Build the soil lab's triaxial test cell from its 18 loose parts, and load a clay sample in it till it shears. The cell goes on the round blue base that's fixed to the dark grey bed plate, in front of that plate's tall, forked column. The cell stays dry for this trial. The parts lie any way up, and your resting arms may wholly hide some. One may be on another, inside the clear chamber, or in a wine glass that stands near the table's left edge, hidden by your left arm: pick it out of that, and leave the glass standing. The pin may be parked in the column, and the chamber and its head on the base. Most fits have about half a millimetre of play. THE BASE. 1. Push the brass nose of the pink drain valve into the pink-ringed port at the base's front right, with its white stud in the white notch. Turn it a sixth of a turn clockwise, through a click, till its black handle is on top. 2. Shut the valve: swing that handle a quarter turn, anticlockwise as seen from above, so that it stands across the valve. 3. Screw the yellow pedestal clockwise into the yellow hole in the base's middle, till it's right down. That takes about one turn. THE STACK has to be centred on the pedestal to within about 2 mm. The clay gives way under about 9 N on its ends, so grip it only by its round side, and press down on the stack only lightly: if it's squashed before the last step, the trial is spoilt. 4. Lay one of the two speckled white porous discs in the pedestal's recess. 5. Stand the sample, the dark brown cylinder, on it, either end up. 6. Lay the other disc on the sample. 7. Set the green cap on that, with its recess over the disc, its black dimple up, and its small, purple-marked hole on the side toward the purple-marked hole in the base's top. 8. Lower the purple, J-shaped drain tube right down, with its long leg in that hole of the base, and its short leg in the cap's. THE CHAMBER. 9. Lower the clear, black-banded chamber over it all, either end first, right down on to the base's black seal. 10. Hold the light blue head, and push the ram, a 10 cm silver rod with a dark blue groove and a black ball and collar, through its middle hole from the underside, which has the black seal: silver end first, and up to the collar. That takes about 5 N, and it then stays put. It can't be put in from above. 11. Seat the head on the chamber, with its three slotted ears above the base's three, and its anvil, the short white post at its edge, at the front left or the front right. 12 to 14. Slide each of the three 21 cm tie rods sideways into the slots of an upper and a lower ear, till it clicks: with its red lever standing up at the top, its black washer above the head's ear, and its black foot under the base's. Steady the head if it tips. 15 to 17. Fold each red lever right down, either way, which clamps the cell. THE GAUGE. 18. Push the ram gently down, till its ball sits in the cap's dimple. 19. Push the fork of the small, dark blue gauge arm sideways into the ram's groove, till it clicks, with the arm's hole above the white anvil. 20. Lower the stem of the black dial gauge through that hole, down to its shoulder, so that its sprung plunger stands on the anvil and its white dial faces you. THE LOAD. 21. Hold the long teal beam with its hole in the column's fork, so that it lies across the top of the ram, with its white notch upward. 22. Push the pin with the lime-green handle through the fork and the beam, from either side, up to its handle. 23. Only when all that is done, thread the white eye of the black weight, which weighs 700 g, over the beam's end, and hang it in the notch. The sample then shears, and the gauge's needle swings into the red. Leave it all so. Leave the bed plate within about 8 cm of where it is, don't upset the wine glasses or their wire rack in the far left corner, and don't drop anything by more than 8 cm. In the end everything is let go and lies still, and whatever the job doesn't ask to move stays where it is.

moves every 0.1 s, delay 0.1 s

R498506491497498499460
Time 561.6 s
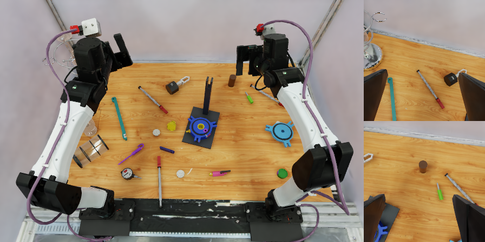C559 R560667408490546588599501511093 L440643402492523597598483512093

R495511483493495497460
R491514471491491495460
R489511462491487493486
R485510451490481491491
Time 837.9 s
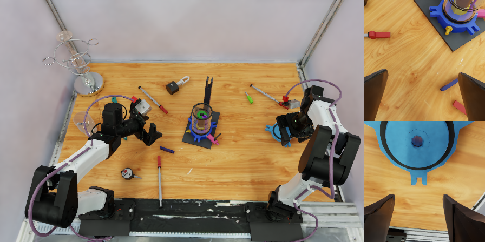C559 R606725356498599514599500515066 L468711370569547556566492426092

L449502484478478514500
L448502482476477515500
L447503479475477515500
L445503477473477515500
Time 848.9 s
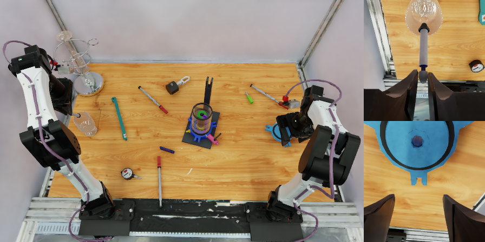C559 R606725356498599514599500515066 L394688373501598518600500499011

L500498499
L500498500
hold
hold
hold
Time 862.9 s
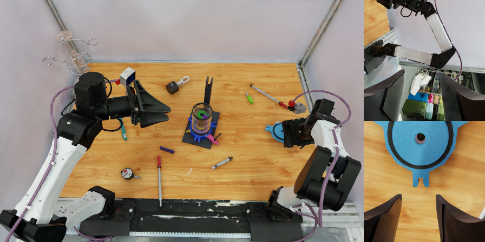C559 R606725354493592539599500516047 L488642343594519529521402498043

L495499500
L496500498
L497501498
L497501498
L497501498
L497500498
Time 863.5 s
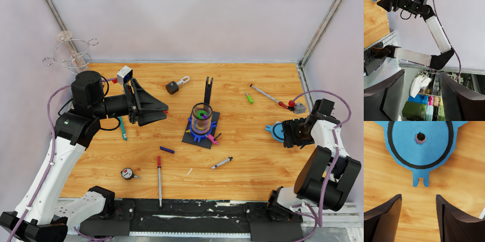C559 R606725354493592539599500516047 L487641344593519530521402497043

L498500498
L499499498
hold
hold
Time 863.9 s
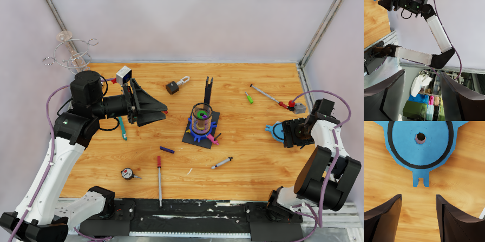C559 R606725354493592539599500516047 L487641344593520530521402497043

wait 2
R502506509502500499500
R503512517505501497500
R502520519504501498500
R500523517503500498500
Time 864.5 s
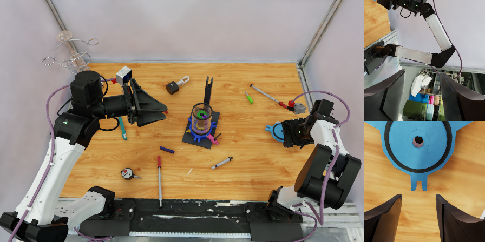C559 R606729356494592540599500515047 L487641344593520530521402497043

R499519511501500499500
R496516506499499499500
R497508504
R498503504
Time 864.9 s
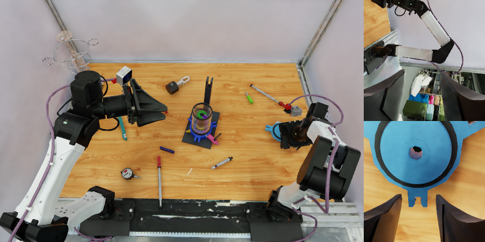C559 R606735357493592538599501515047 L487641344593520530521402497043

R500500504
R500500503
R500500502
hold
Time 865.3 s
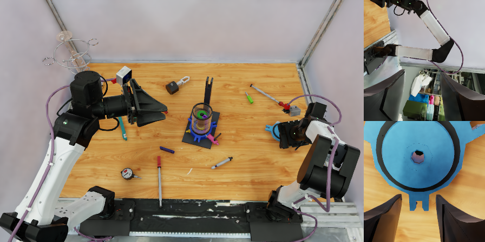C559 R605735358493592539599500516047 L487641344593520530521402497043

hold
hold
hold
hold
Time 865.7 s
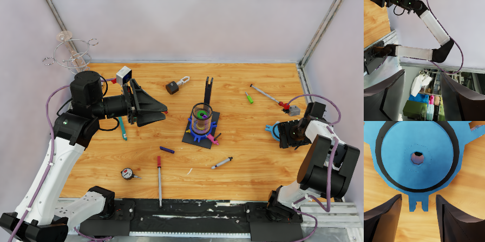C559 R606735358494592539599500515047 L487641343593520530521402497043

hold
R500500500500500501460
R499500500500500501460
R499500500500500501466
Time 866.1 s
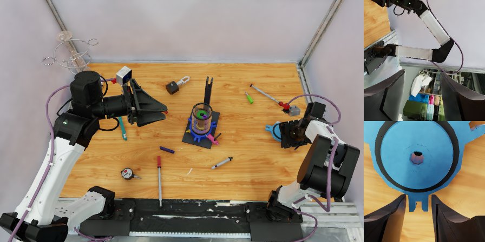C559 R606735358494592539599500515024 L487641343593520530521402497043

R500499500500500500477
R500499500500500500477
R500500500500500500477
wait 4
R498495497499500501490
R497491493497500501490
R497486494
R498481495
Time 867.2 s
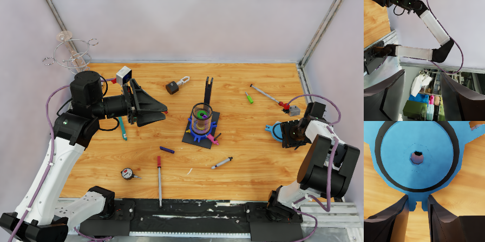C559 R605735357494593537599501515024 L487641343593520530521402497043

R500479500501500500490
R503477506504500498490
R504478510506500497490
R505479511506500497490
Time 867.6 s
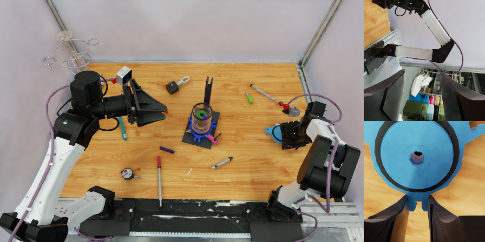C559 R604733355492594534599503515024 L487641343593520530521402497043

R505481511506500497490
R504483509505500498490
R504484509505500498490
R504484509505500498490
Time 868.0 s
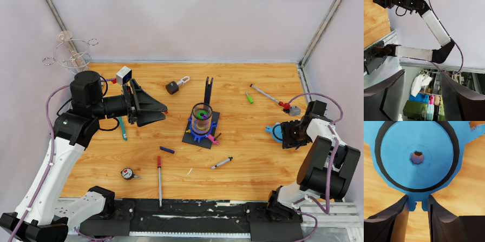C559 R604732356492594534599503515024 L487641343593520530521402497043

R504485509505500498490
R503490506504500498490
R501496502
hold
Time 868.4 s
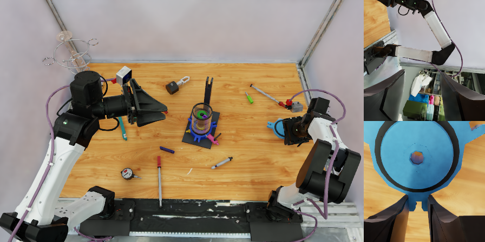C559 R606728358495592539599499515024 L487641344593520530521402497043

R500503499
R500503499
R500503499
R500503499
R499503499
R500502499
R500502499
R500502499
R500502499
R500502499
R500502499
R500502499
R499502499
R499502499
R499502499
R496498495498499502490
R492495490496497503490
R488484494501494502490
R485473500507491500490
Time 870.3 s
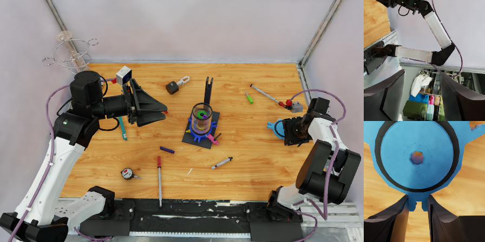C559 R605728356493593536599501515024 L487641344593519530521402497043

R482457512520485496490
R478445522530480492490
R469444518534476492490
R462448513534473492490
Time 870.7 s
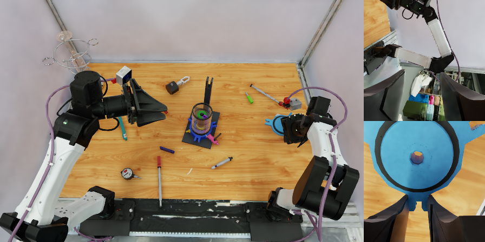C559 R600716359494584553596490527024 L487641344593519530521402497043

R458453508534472493490
R457454507534472493490
R456453507535472494490
R455451507536472494490
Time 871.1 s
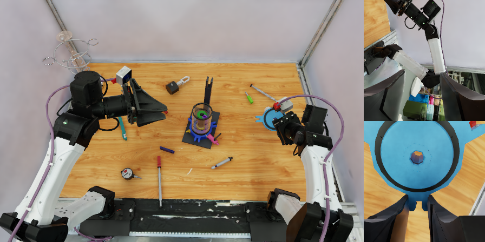C559 R588705358484567573586473543024 L487641344593519530521402497043

R455450506537472495490
R454450505537472496490
R453448504538473498490
R452447503538473499490
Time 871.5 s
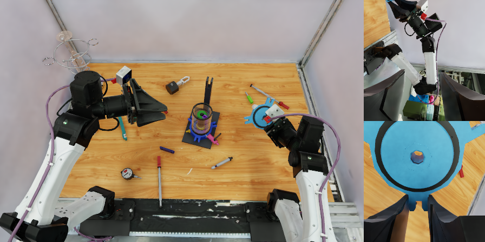C559 R576695357468543584574455551024 L487641344593519530521402497043

R452445501539474501490
R453443499539475502490
R454441497539476502490
R455441495539478503490
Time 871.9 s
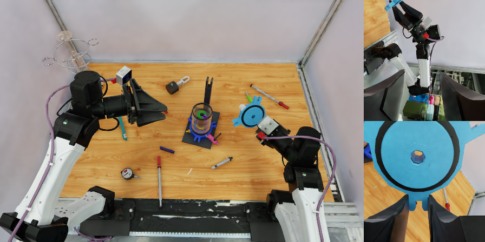C559 R564685357448516584562440550024 L487641344593519530521402497043

R460443495537482505490
R466443496536486506490
R471443496535489508490
R473442496534491509490
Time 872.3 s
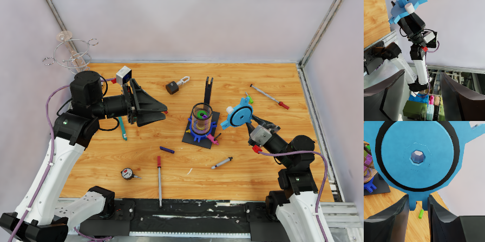C559 R551675356433492574556429543024 L487641344593519530521402497043

R474446495532491509490
R475447494531493509490
R475448495529494510490
R474450495527496510490
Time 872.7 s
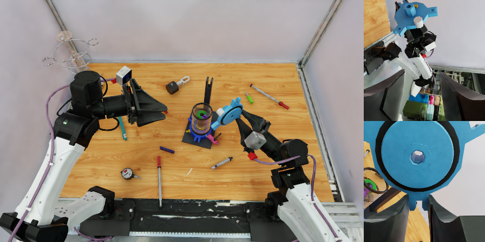C559 R540668355424474560554424536024 L487641344593519530521402497043

R473453496522498509490 L503496505502498499500
R474456498518500508490 L507492511504495498500
R476465501511502505490 L516491515504495498500
R478468505506504503490 L525492516503496498500
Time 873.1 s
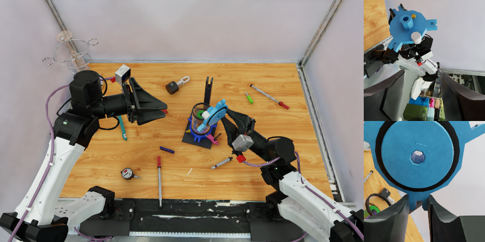C559 R528666355419470551552423537024 L487640346592518534520402495043

R485463501507503504490 L535497516501498498500
R489462497508500505490 L538501518500498498500
R497468498507501505490 L536505516500499498500
R501473499506502505490 L533507514
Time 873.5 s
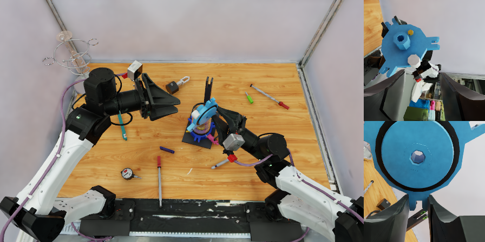C559 R522661354418468548552423536024 L498640349593517533520402495043

R503476500506503504490 L524511506499501500500
R504477501506503504490 L518516498497504502500
R504477501506503504490 L511516497496503502500
R504477501506503504490 L507515497497503502500
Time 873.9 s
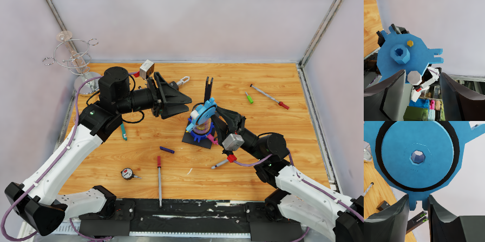C559 R521661354419467548552423536024 L503641350593517531519402494043

R504479501505503504490 L506513498497502502500
R503485500504502503490 L505513499497502502500
R503491499503501502490 L505513499497502502500
R502495499 L505513499497502502500
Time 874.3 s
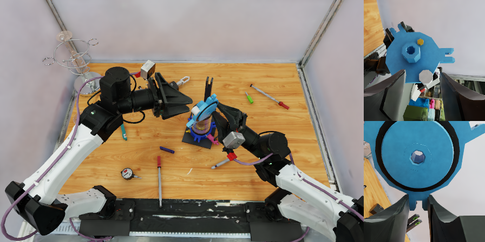C559 R522656354421464549555423532024 L504642350594517531519402495043

R501496499 L505512498497502502500
R501497499 L503510498
L502505499
L500502499
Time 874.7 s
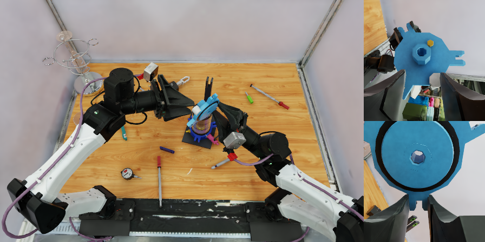C559 R522655354421462548556423531024 L505645349594519530521402497043

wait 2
L507499504501498499500
L514497510502497498500
L521499512502497498500
L523501514501497498500
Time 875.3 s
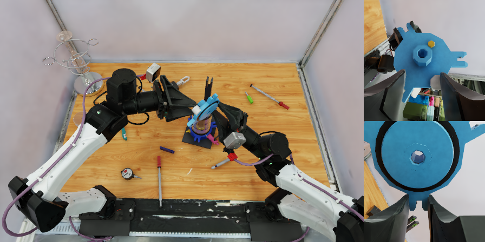C559 R522655354421462548556423530024 L508646350594519529521402496043

L519501511501498498500
L515498507501498498500
L508494505502498498500
L504493504502498498500
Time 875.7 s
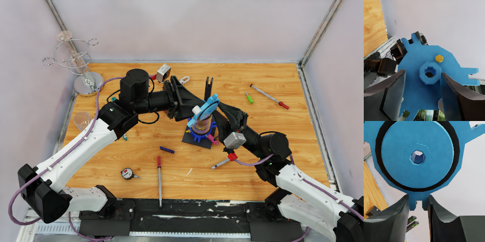C559 R522655354421462548556423530024 L514649352594520528522402497043

L501492503
L501492503
L501493503
L501493503
L500493502
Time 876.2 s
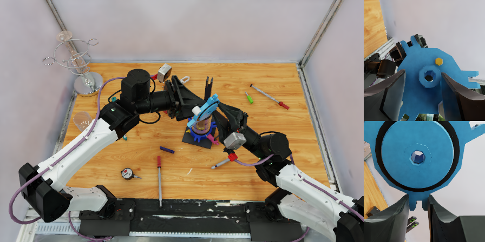C559 R522655354421462547555423530024 L514648352594519529521402497043

L500494502
L500494501
L500495501
L500495500
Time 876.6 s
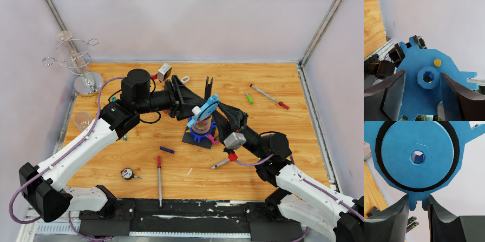C559 R522655354421462547555423530024 L514648352594519529520402497043

L500496500
L500497500
hold
hold
